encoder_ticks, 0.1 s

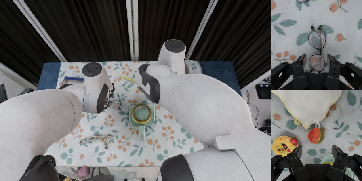R joints 23 22 -12 -121 12 141 11, 561 -139 94, -3 5 -100, -82 -58 0, 66. L joints -34 20 19 -135 -14 153 -122, 493 125 56, 0 0 -100, 96 -29 0, 46. Camera 215 -59 876, 38 5 -92, 5 -100 -4
2306,2302,1911,669,2186,3655,2178,66,1657,2273,2263,511,1884,3791,658,46

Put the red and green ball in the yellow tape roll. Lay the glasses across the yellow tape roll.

2317,2315,1895,671,2166,3676,2213,66,1657,2273,2263,511,1884,3791,658,46
